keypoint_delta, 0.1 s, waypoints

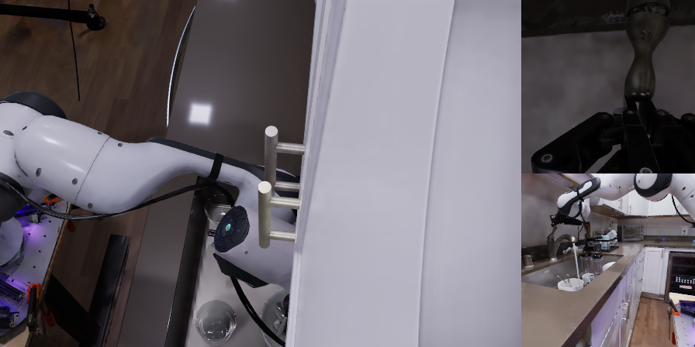R 239 886 227, 82 52 -24, 28 -1 96, 10. Camera 1135, 0 87 48, 100 0 0

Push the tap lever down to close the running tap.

R485529515496510508493511500
